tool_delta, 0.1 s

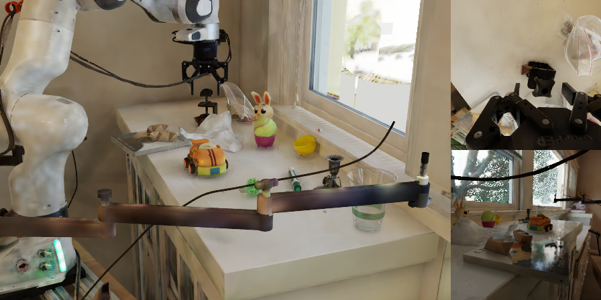R -61 412 1681, 0 100 -1, 100 0 -5, 76. Camera 515, 0 33 94, 100 0 0

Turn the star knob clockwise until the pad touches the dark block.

R501502498500500449499
